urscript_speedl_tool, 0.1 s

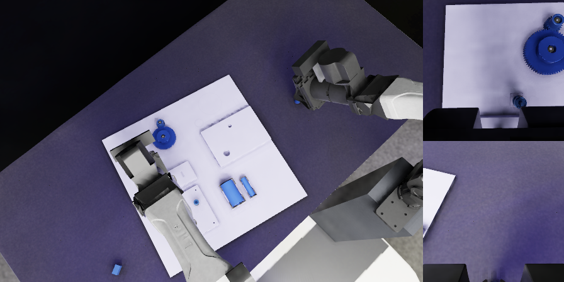R 230 847 387, -49 73 48, 70 0 72, 13. L -130 850 150, -23 89 39, 86 0 50, 7. Camera 880, 0 95 30, 100 0 0

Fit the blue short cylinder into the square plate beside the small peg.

speedl(in_tool([0.016, -0.003, 0.001, 0.00, 0.08, 0.00]), a=5) # right
rq_move(255) # right
speedl(in_tool([0.000, 0.000, 0.000, 0.00, 0.00, 0.00]), a=5) # left
rq_move(255) # left
